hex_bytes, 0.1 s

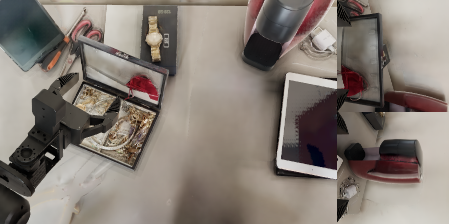R 372 736 218, -32 27 91, 94 -1 34, 94. L -140 796 286, 46 39 80, 87 0 -50, 94. Camera 954, 0 96 27, 100 0 0

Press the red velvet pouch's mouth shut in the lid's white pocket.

done
